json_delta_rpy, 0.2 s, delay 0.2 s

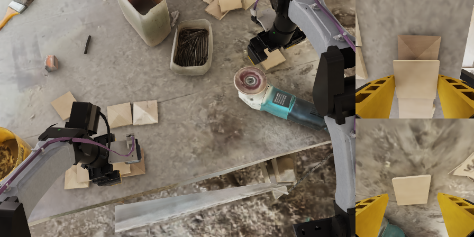R 505 -282 31, 9 7 -99, 31 -95 -4, 92. L 272 202 24, 6 -20 -98, -100 -1 -6, 68. Camera -7 -7 849, 41 3 -91, -17 -98 -11

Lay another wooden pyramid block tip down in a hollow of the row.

{"right": {"position": {"x": 0.1, "y": -0.8, "z": 1.1}, "rotation": {"roll": -0.2, "pitch": -0.2, "yaw": -0.1}, "grip": 0.54}, "left": {"grip": 0.36}}
